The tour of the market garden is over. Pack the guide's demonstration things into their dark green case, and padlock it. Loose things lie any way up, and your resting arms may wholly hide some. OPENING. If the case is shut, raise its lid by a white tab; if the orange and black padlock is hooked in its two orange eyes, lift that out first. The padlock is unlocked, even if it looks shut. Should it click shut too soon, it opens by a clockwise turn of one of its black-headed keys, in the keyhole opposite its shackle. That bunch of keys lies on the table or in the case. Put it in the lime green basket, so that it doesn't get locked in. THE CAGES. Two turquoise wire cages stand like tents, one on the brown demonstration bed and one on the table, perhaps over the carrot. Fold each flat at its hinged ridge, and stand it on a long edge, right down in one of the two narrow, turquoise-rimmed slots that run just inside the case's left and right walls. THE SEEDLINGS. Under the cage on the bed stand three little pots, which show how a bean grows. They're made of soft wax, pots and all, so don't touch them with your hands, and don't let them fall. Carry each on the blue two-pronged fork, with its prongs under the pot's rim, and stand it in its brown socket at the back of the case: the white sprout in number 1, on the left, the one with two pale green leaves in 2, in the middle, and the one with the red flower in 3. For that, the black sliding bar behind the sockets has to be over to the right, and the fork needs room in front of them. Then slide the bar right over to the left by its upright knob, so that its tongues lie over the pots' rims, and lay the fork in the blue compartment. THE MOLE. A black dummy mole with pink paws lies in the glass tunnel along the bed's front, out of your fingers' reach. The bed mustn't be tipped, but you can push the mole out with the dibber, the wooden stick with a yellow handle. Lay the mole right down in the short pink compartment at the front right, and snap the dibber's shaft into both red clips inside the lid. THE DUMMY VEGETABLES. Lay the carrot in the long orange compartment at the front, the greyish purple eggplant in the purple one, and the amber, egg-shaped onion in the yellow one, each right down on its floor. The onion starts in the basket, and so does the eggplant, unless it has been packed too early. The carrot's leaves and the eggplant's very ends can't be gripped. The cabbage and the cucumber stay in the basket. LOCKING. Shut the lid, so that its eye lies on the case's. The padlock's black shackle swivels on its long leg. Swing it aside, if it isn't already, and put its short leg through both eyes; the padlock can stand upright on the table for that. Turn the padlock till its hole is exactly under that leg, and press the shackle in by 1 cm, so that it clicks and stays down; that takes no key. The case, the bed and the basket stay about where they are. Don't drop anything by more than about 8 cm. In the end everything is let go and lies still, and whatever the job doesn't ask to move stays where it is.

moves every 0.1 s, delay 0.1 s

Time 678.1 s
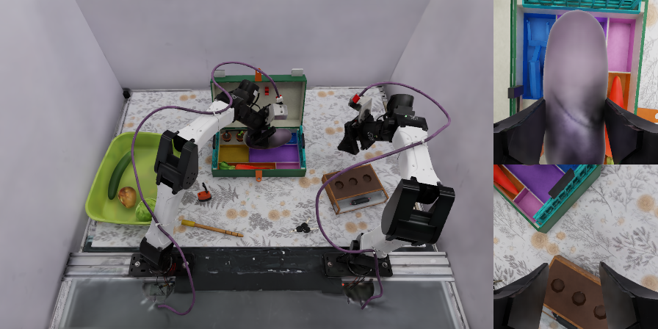C559 R573698385441564550572512569054 L515716403570571504505500400059

L507511497500505499490
L507511498500504499490
L507509499500504498490
L506507500501504498490
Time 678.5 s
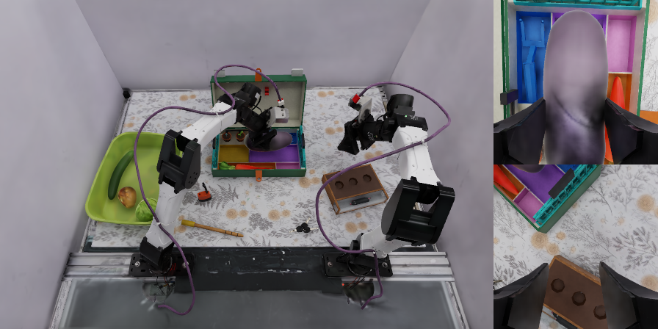C559 R573698385441564550572512569054 L516719402569572502503499400059

L505506499500503498490
L505504499500503498490
L504502499500503498490
L504502499500503498490
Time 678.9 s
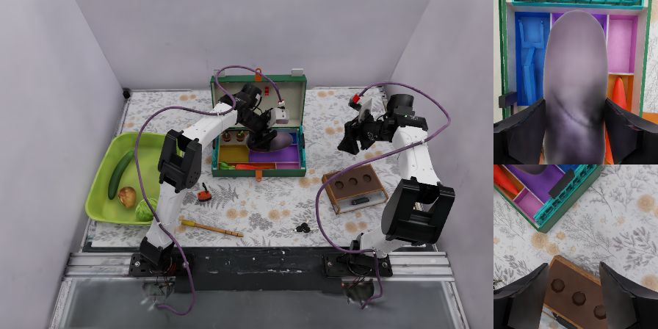C559 R573698385441564550572512569054 L516721402569572501502499400059

L504502499501503498490
L504501499
L503500500
L502500499
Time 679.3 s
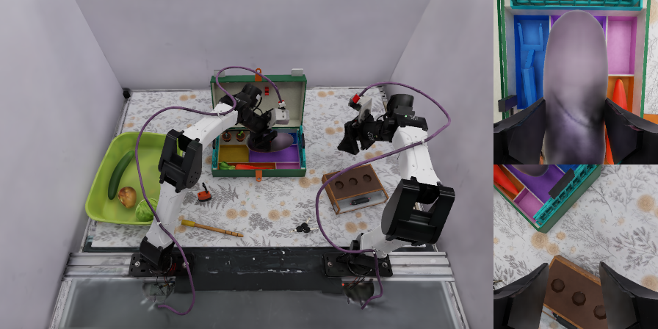C559 R573698385441564550572512569054 L517721402570571500501500400059

hold
L499502499
L499502499
L499502499
L499502499
L499502499
L498502499
L498502499
L501506498
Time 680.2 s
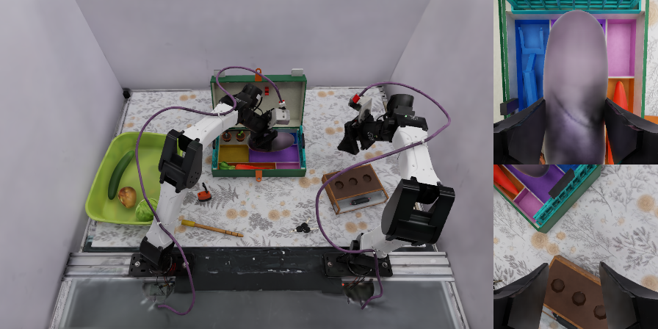C559 R573698385441564550572512569054 L518721402571570500500500400059

L504509498499500500490
L506513498
L508515498
L506516500
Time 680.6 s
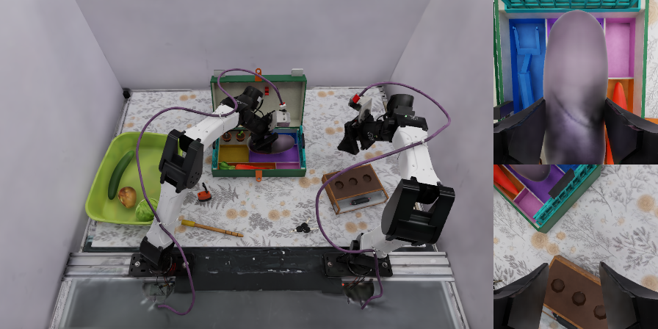C559 R573698385441564550572512569054 L518723401571571499499500400059

L505514501
L503510503
L502508503
L502510503
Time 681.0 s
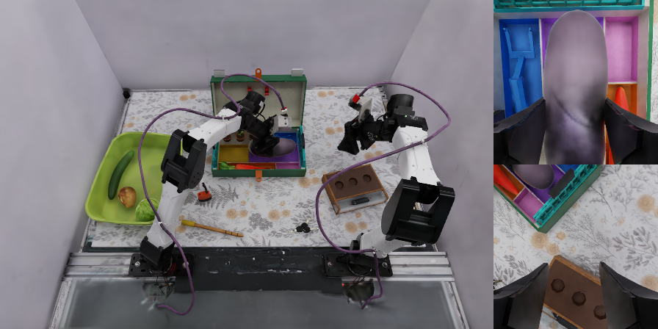C559 R573698385441564550572512569054 L520727401571571498498500400059

L502511502
L502513501
L503512501
L503511501
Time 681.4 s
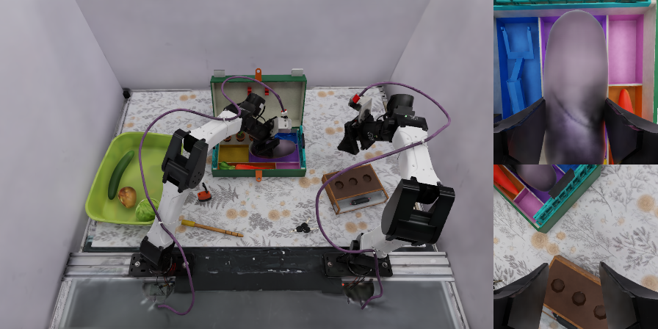C559 R573698385441564550572512569054 L520730401571570498498500400059

L503510502
L502509501
L501507502
L500504501
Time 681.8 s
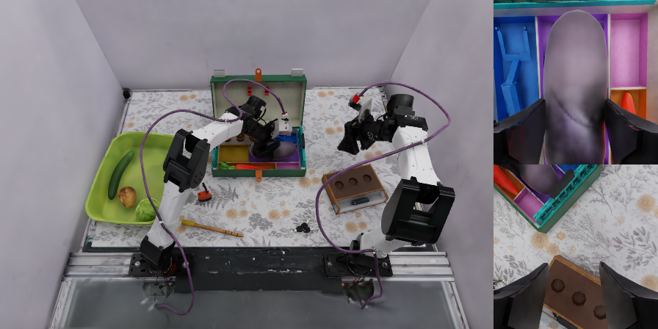C559 R572698385441564550572512569054 L521733401571570498497500400059

L500502502
L500502501
L500502501
hold
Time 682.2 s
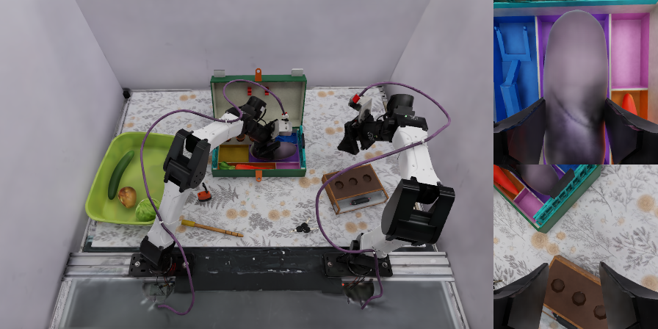C559 R572698385441564550572512569054 L521733401571570499498500400059

L499502501
L499502501
hold
hold
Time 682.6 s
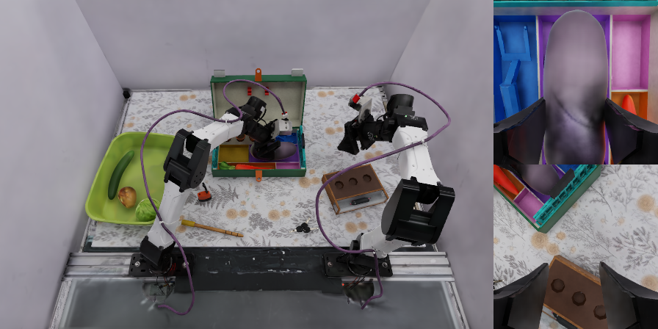C559 R572698385441564550572512569054 L521733401571570499499499400059

L499501501500501501514
L499501501500501501514
L499500501500501501514
L499498501
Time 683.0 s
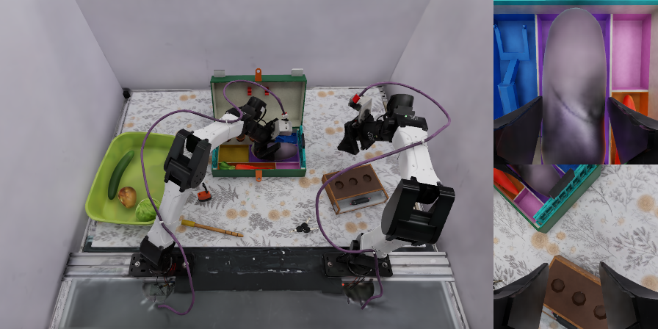C559 R572698385441564550572512569054 L521734401571570498499498400071

L500494502
L500494502
L500496501
L497488500501500500514
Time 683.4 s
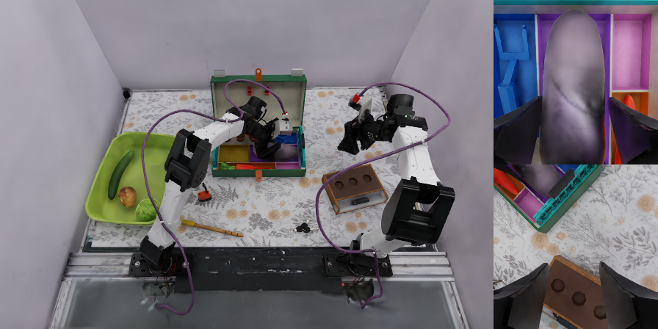C559 R572698385441564550572512569054 L521734401571570498499498400072

L495477500501500500514
L494467500501500500516
L494458502502500499507
L483455497501495500505
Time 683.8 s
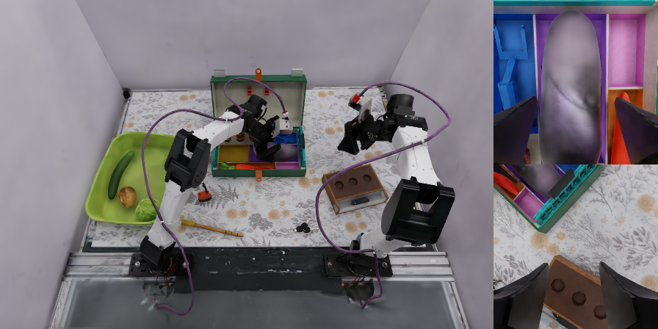C559 R572698385441564550572512569054 L521732400570571497498497400087

L472453492500491500500
L459455487498485501500
L451459487497480502500
L452468490496479502500
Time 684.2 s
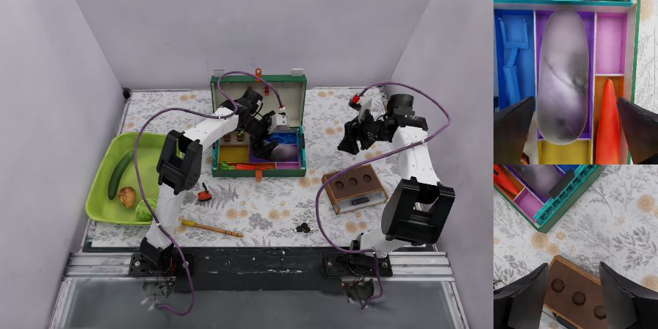C559 R572698385441564550572512569054 L515722397569572499503496400091

L454476490496478502500
L455481490495478502500
L457483490496478502500
L456479491497477502500
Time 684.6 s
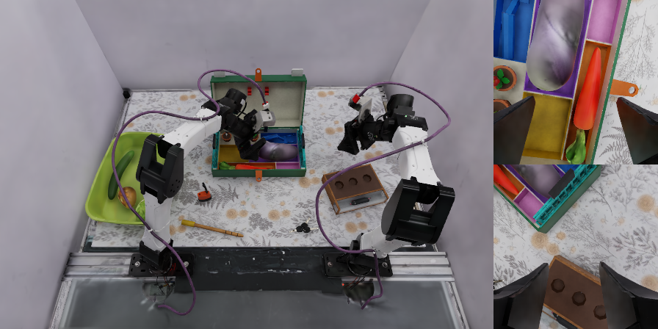C559 R572698385441564550572512569054 L502717393565575507521491403091

L455477490497477502500
L457479490497478502500
L455480489496477502500
L452484486495477503500
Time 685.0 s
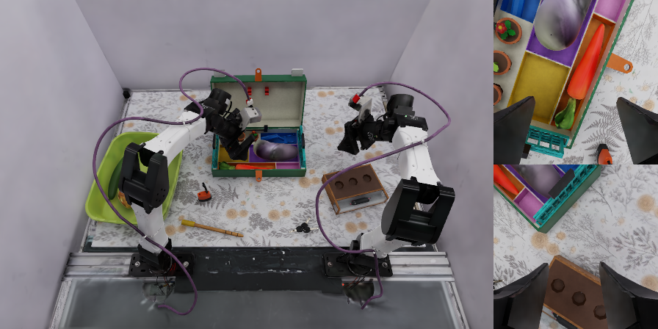C559 R572698385441564550572512569054 L490711390561577517538489408091

L454487484494478503500
L452487482494477503500
L452486482494477503500
L454488481494478504500
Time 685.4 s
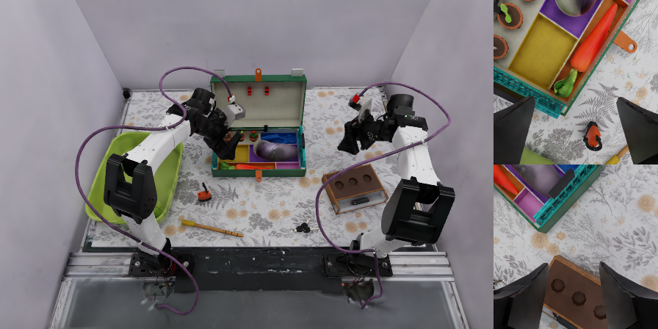C559 R572698385441564550572512569054 L478706387555580524555487417091

L453488481493478504500
L452489480493477504500
L454492479492478504500
L452492478492477504500
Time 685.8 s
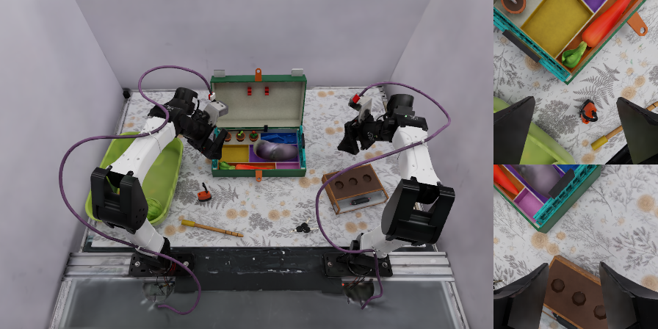C559 R572698385441564550572512569054 L466702383547583530570486430091

L453491477493477504500
L455492477493478503500
L454492476493478503500
L453492476492478503500
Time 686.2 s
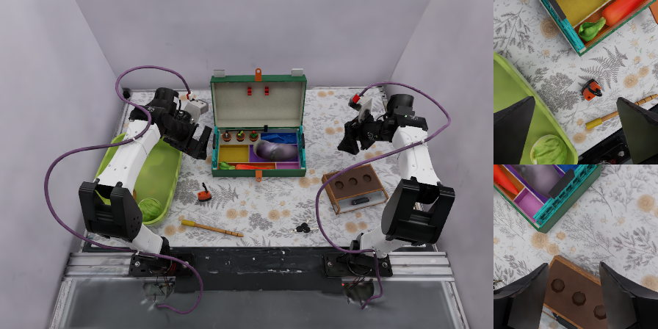C559 R572698385441564550572512569054 L453698379538586535582486445091

L456493477492479504500
L455491477493478504500
L455487478494478504500
L457484480496479504500
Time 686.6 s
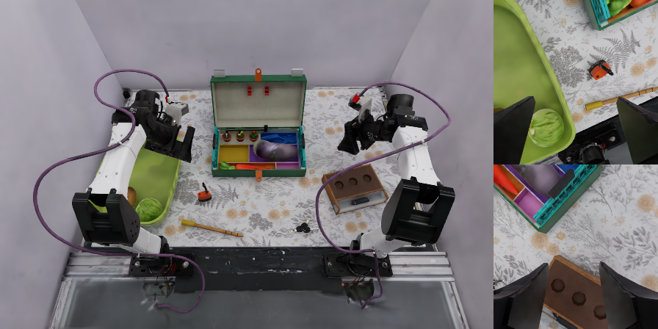C559 R572698385441564550572512569054 L440696374529590534591485462091

L456489481497479504500
L456496479496479504500
L458501480495479504500
L460512480495480504500
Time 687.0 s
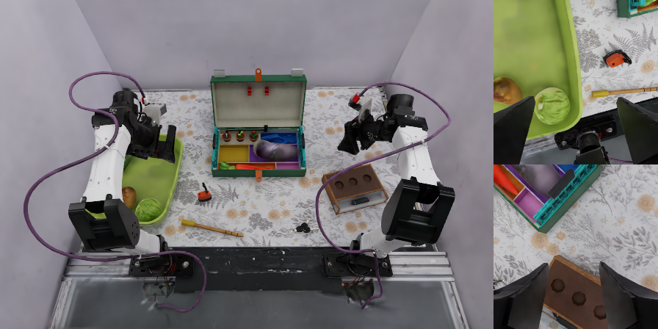C559 R572698385441564550572512569054 L427693370519592535597487480091

L463522480495481504500
L463531480495482504500
L471524487498485503500
L471524492500486504500
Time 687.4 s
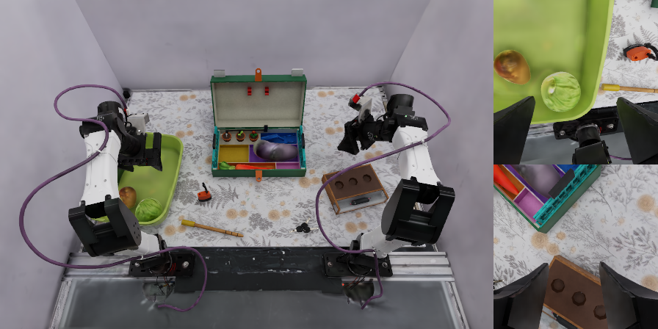C559 R572698385441564550572512569054 L416699364512595530599489497091

L470526494501486504500
L466533491500484505500
L470527492500486505500
L470527494500486505500
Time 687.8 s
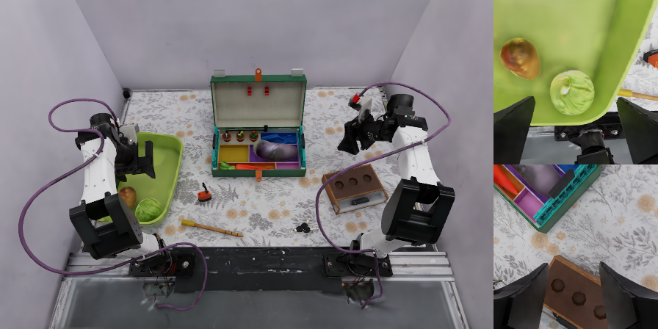C559 R572698385441564550572512569054 L409708360506596528599491509091

L469527494501486505500
L467532492500485505500
L470530492499486504500
L474526495499488504500
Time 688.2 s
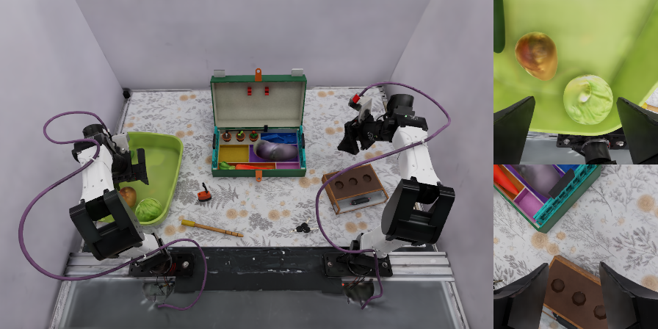C559 R572698385441564550572512569054 L401715358501596527598494520091

L477523496499489504500
L481522495499490503500
L483519494499491503500
L486517495499492502500
